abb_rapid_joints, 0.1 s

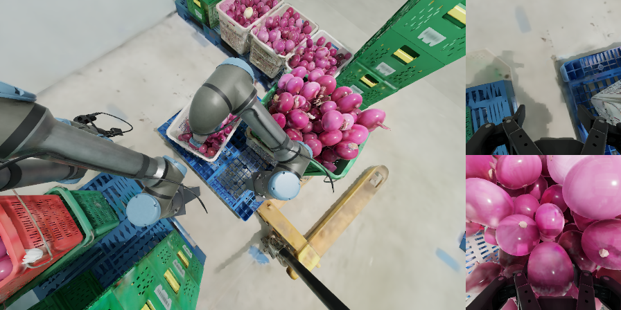R joints -43 -152 -103 -14 91 102, 490 67 369, 0 0 -100, -82 -58 0, 65. L joints -34 -118 -130 -10 83 34, 417 587 580, 24 9 -97, 35 -94 0, 88. Camera 56 -33 1381, 19 -9 -98, -15 -99 7
T_ROB_R: MoveAbsJ [-43.1,-151.8,-103.1,-13.9,91.4,101.6], vmax, fine, tool0;
T_ROB_R: g_MoveTo 65.2;
T_ROB_L: MoveAbsJ [-34.3,-118.3,-130.3,-9.7,83.0,34.5], vmax, fine, tool0;
T_ROB_L: g_MoveTo 87.6;

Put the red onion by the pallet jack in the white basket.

T_ROB_R: MoveAbsJ [-43.1,-152.1,-103.0,-13.8,91.4,101.6], vmax, fine, tool0;
T_ROB_R: g_MoveTo 24.4;
